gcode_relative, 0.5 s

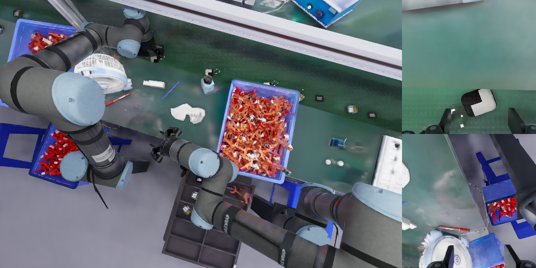R 192 193 237, 12 67 -73, -95 29 11, 60. L 617 404 48, 0 0 -100, -3 100 0, 67. Camera 149 1 1008, 15 4 -99, 29 -96 0

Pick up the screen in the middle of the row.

T1 G91 G1 X22.0 Y-8.5 Z59.4 A10.8 B-0.1 C-2.7 S59.6
T2 G91 G1 X0.0 Y0.0 Z0.0 A0.0 B0.0 C0.0 S68.1
